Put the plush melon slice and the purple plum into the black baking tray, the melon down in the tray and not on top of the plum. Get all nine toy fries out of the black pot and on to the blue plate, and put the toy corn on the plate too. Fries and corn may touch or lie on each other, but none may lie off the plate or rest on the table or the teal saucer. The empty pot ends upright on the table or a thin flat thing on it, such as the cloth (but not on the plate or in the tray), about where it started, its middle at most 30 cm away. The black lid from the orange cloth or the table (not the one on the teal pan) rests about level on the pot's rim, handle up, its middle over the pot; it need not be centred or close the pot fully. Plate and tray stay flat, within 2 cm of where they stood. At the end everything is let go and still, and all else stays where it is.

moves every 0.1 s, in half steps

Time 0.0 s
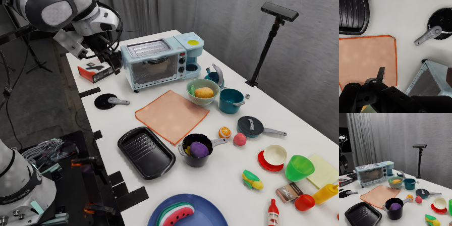C545 R445600407508597523430489570088e364509303

R508506487
R514510474500502502500
R534522440501502504500
R545530419501502506500
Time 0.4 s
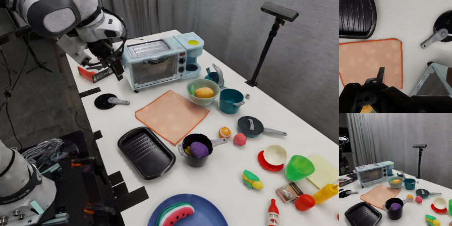C545 R448602401507597523431488571088e364510302

R556540399501504506500
R558540397501504506500
R560540396499504506500
R560542396499504508500
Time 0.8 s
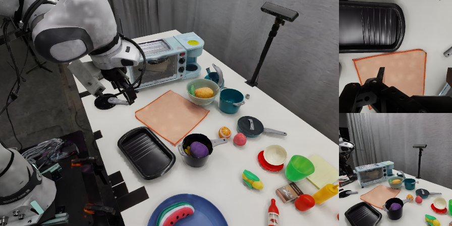C545 R460610379503597523434485574088e364510301

R560542396499504508478
R560542396501502508478
R561540396501502506481
R562542398499504506491
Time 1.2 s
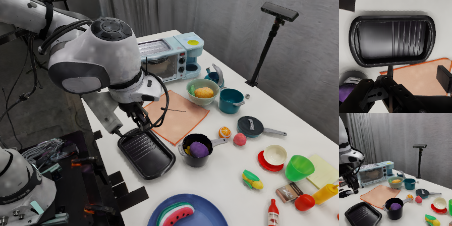C545 R474621354497597523438480576066e373508304

R564542398499504508500
R562540398499504508500
R563540396501504508500
R560538400501504508500
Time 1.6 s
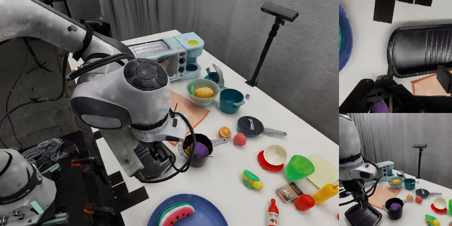C545 R487630332493597522442477578066e388507309

R562540400501504508500
R562540400501502508500
R560540402501502508500
R559538404501504508500
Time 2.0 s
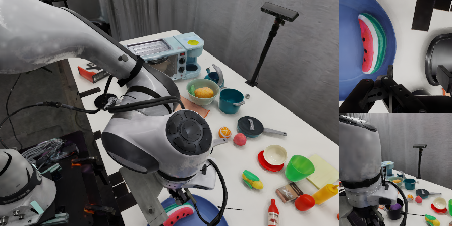C545 R499638310488597522446474580066e408510316

R551530422501504506500
R541524437501502506500
R525512464
R517508475
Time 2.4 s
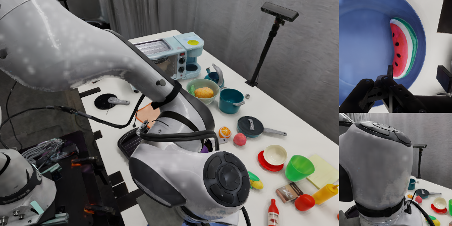C545 R506643298485596523448473581066e421515319

R507502491
hold
hold
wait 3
R500516502500498500500
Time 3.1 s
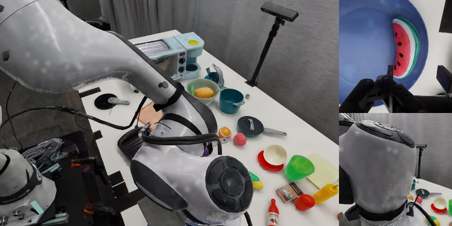C545 R506643297485596523448473581066e422516319

R497530505500494500500
R494566511500492500500
R490588516500494500500
R488590516
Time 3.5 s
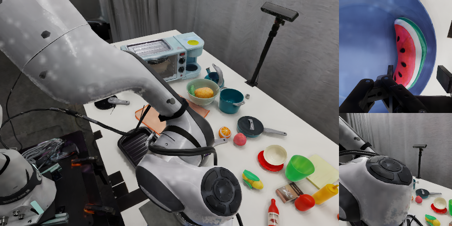C545 R504658300483596522444472578066e429520322

R490576516500498498500
R494542511
R495526505
R500510502
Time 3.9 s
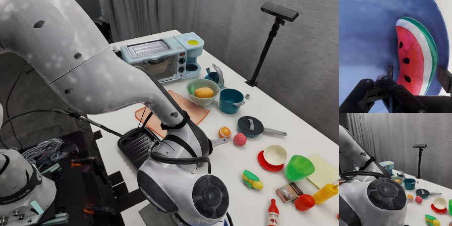C545 R503667302483596522443472577066e433523323

R500504502
hold
hold
hold
R500500498500500500460
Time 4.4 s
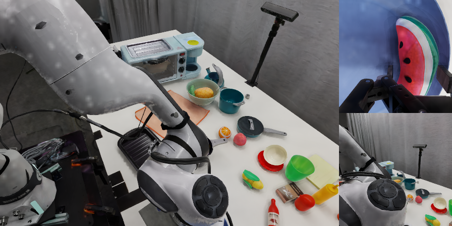C545 R503667302483596522443472577064e434524323

R500500498500500500460
R500500500500500500460
R500500500500500500460
R500500500500500500460
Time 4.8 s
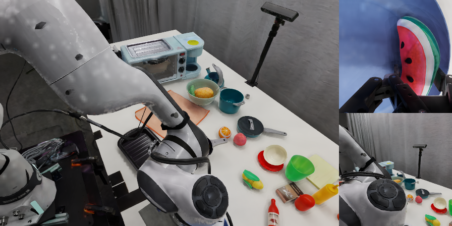C545 R503667302483596522443472577050e434523323

R500500500500500500460
R500500500500500500460
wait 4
R500486500
R500470500
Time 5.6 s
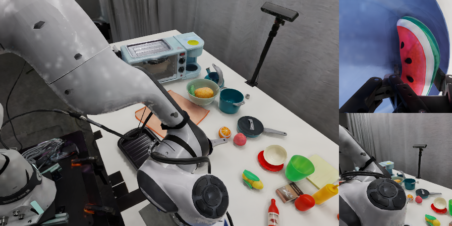C545 R503666302484596522443472577050e432522323

R496432503500502500490
R493404505498504500490
R475400538494524503490
R460416569490544503490
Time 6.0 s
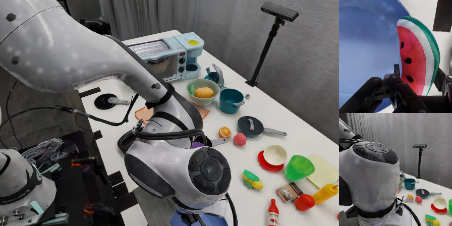C545 R501647307486596523454473585050e418514320

R444466597486558502490
R444496597484564500490
R460512558490540501490
R468508557490538501490
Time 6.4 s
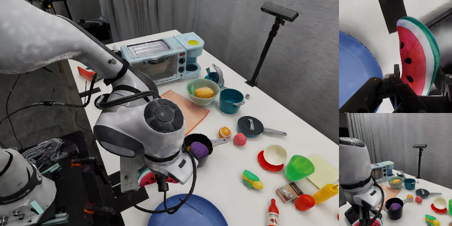C545 R492646324493598518485481597049e403508316

R481500535494532503490
R465504566490536499490
R474504544494532501490
R462510568490542499490
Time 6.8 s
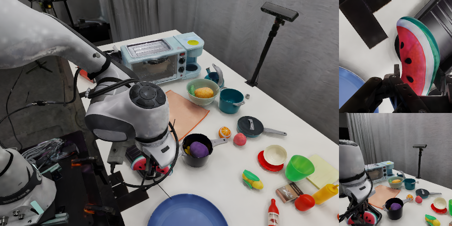C545 R487646334496599515511486598049e398507315

R452512588488562502490
R438524614482572501490
R435532623482576503490
R441550610484574502490
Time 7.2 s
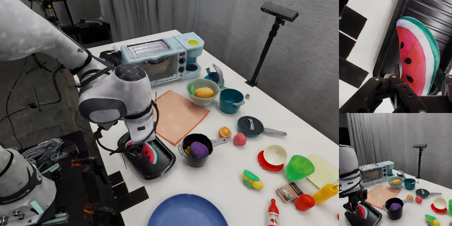C545 R476650353499600507555495583049e396507319

R443566609484572502490
R456580583488552500490e557518568
R473580552492534499490e564522565
R496556515496512499490
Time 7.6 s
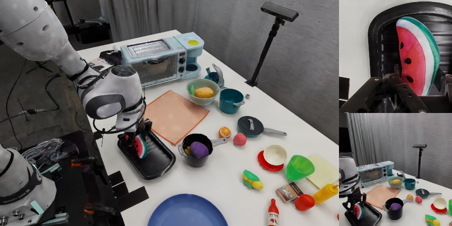C545 R468664368500600501577500563049e405510330

R509524495
R504506497500500500519
R500504500500500500519
R500504500500500502519
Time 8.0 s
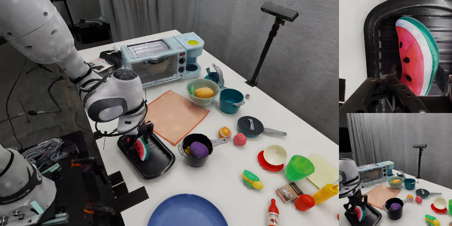C545 R469667367500600500578500563061e408511332

R500502500500500502512
hold
hold
hold
